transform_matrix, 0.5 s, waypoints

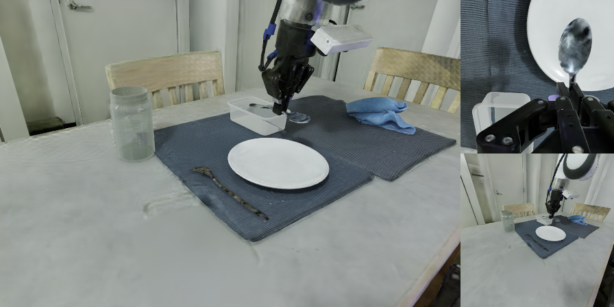R 567 47 110, 15 0 -99, -3 100 -1, 10. Camera 180 517 321, 66 -58 -47, -64 -76 4
matrix: -0.988 -0.029 0.152 0.567 -0.030 1.000 -0.004 0.047 -0.152 -0.009 -0.988 0.110; gripper: 0.010

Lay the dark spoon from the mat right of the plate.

matrix: -0.985 -0.021 0.170 0.517 -0.021 1.000 0.000 -0.025 -0.170 -0.004 -0.986 0.078; gripper: 0.000
